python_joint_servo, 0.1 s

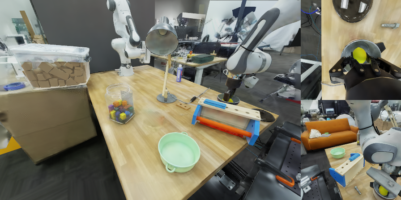R joints -19 29 -4 -134 10 162 -38, 453 -210 29, -1 0 -100, -8 100 0, 50. Camera 226 590 437, 69 -53 -49, -61 -79 -2
arm.servo_j([-0.336, 0.502, -0.069, -2.346, 0.172, 2.835, -0.655])
arm.gripper.move(0.050)

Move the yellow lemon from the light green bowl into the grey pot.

arm.servo_j([-0.336, 0.500, -0.070, -2.346, 0.172, 2.836, -0.655])
arm.gripper.move(0.011)
